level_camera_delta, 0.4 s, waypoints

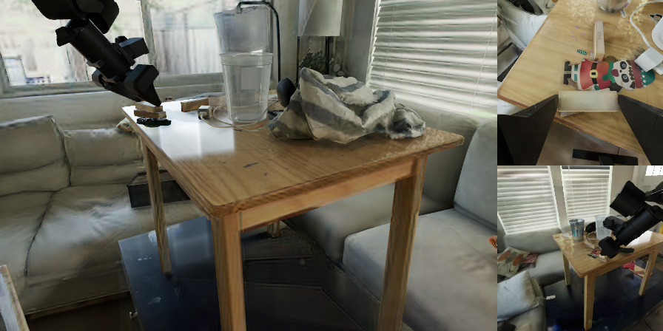R -235 141 722, 41 78 47, 75 0 -66, 71. Camera 182, -1 39 92, 100 1 0

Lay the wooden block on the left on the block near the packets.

R500502501500500499515
